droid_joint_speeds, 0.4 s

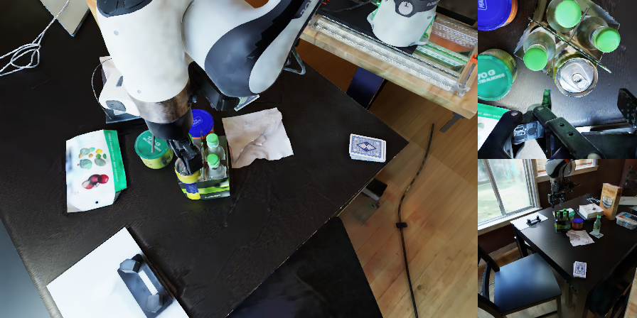R joints -15 47 1 -74 1 122 4, 730 -183 192, 3 2 -100, 30 95 3, 69. Camera 892 80 731, -37 -28 -89, -60 80 0

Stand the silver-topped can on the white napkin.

[-0.02, 0.01, 0.02, 0.02, -0.01, -0.02, 0.01, 0.20]
